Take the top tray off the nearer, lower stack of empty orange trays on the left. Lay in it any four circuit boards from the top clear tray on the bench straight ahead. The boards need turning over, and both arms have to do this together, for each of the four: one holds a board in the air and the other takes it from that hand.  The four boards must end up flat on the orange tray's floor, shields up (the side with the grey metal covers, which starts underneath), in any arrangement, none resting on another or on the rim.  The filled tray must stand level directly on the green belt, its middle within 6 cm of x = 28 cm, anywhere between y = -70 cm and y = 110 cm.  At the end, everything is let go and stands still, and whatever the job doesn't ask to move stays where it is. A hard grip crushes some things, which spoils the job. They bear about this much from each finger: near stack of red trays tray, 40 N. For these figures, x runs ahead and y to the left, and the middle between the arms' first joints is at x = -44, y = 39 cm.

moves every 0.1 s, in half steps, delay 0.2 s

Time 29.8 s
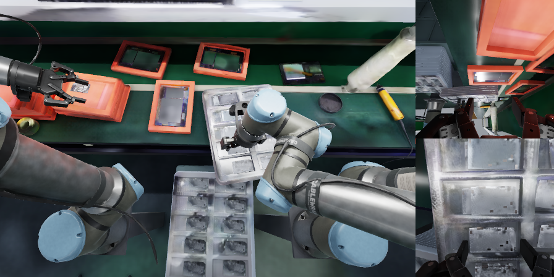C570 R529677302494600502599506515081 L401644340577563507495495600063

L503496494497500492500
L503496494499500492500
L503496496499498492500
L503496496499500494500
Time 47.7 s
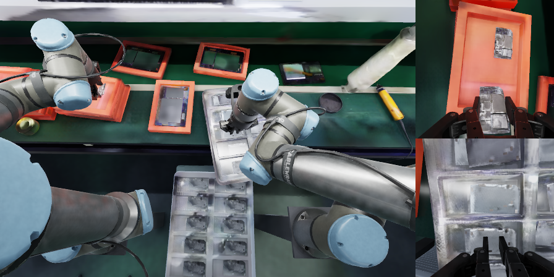C570 R526677318493600505599506514020 L397663355476595519508482598043

R494500499 L488512514500498532490
R494500501 L490510513498500528490
R492500501 L490506513498500526490
R492500501 L490506511499500524490
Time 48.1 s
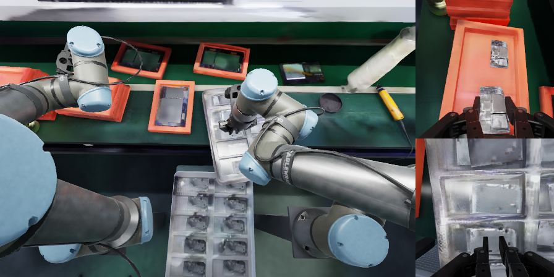C570 R525677318493600505599506514020 L395665357456588518511485598043

R494502499 L492506511499498522490
R494500499 L494506511499500520490
R494500499 L494504511499500518490
R494500499 L493506509500500516490
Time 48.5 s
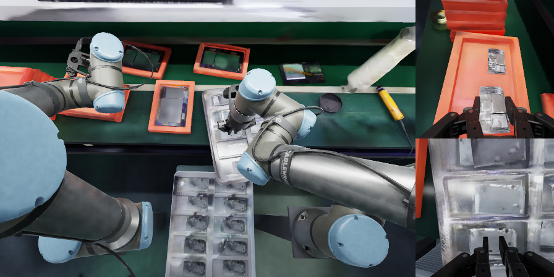C570 R524677318493600505599506514020 L394666359443580517513488598043

R494500499 L495504507498500516490
R494500499 L495504507498500514490
R492500499 L497502508498500512490
R494500501 L495504507501500510490
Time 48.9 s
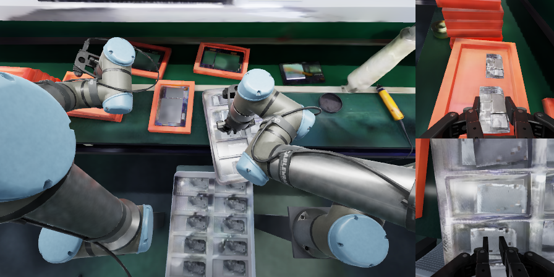C570 R523677318493600505599506514020 L392667360435574517514490599043

R494500501 L497502506499500510490
L497504506499500510490
L497502506499500510490
L497502504499500506490
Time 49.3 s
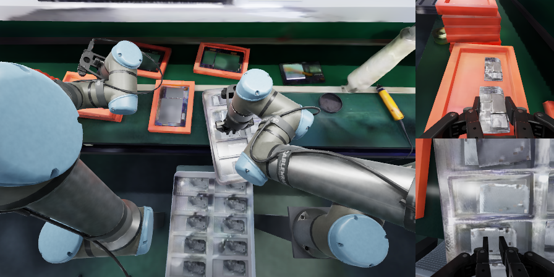C570 R522677318493600505599506514020 L392667361431570516515491599043

R498498500 L497502504499500506490
L497502504499500508490
R500496500 L497502506499500510490
R500496500 L497502506499500510490
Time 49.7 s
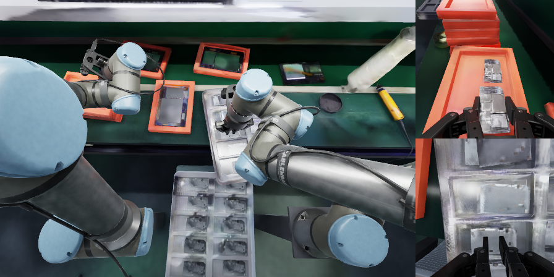C570 R522677318493600505599506514020 L391668362427567516515493599043

R500496500500500500540 L497502506499500508490
R500496500500500500540 L497504506499500510490
R500496500502500500540 L497502504499500506490
R500498500502500500540 L497502504499500506490
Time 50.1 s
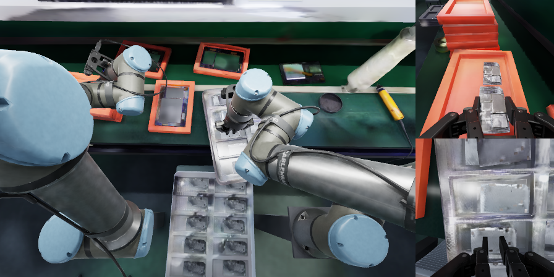C570 R522676318493600505599506514028 L391668363423562515516495599043

R500500500500500500535 L497500504499500506490
R500500500498500500522 L497500506499500508490
R500500500500500500511 L499502504499500506490
hold
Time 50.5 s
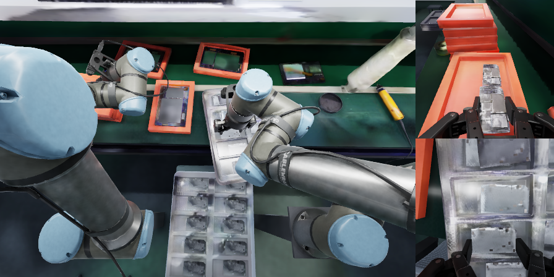C570 R522676318493600506599506514070 L390668363421560515516497599043

hold
hold
hold
R500504500 L500506502
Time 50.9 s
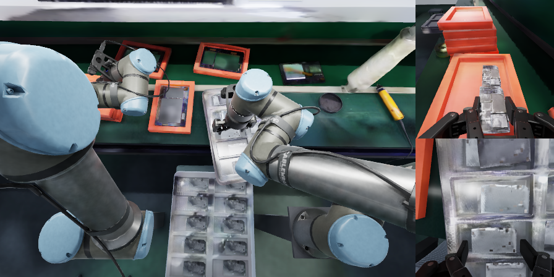C570 R522676318493600506599506514081 L390668363420558514516498599043

R502510500 L500510502
R502516502 L500518502
R502520502 L500522502
R502516500 L500522502
R502514500 L500520500
R502508500 L500512500
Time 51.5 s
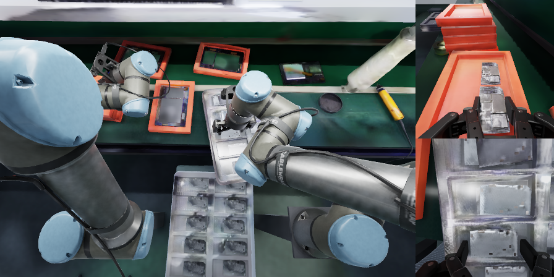C570 R522678318493600506599506514081 L390671364420558514516497599043

R500506500 L500508500
R500502498498500500487 L500504500500502500514
R500502498498500500487 L500502500500502500507
R500500500500500500488 L500500498498500500507
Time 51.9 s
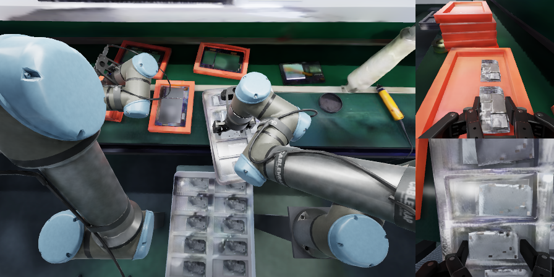C570 R522679318493600506599506514081 L390673364420558514516497599043

R500498500500500500494 L500498498
R500494500500500500494 L500484500
R500488500500500500494 L500472502
R498478502 L503470496503502492500
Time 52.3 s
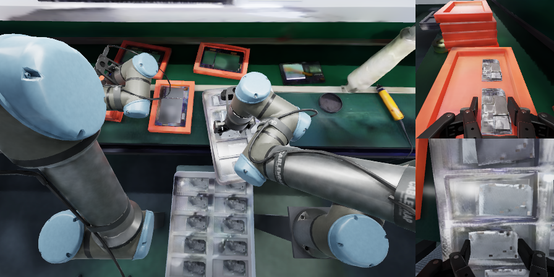C570 R522679318493600505599506514074 L390673364420558514516498599050

R500470502 L503476492506500483500
R500466500 L506482485506500469500
R500466500 L506484483508498461500
R492472503 L509486479506500454500
